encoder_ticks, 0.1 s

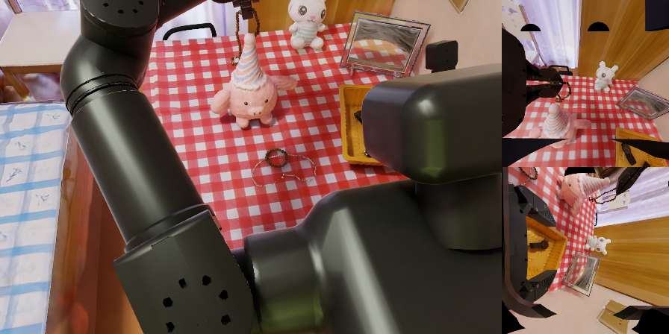R joints 3 -14 -10 -147 -32 82 -11, 484 -243 151, 82 10 -56, 14 -99 2, 108. L joints -113 20 -113 -70 42 40 -37, 695 67 258, 55 -16 -82, -83 -5 -55, 5. Camera -88 208 807, 53 -10 -84, -19 -98 1
2084,1888,1929,377,1682,2983,1928,108,765,2273,766,1246,2523,2505,1625,5

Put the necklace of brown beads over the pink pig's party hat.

2084,1888,1929,377,1682,2983,1928,108,754,2298,769,1190,2537,2532,1648,0
